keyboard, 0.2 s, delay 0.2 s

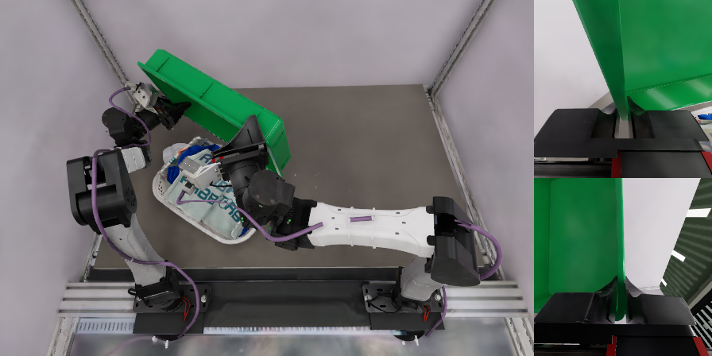R -51 456 378, -27 -12 96, 1 -99 -12, 12. L -262 633 613, 74 -13 66, 67 14 -73, 12. Camera 860, -3 87 49, 100 4 0

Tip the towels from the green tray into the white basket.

R> x12 L> x12
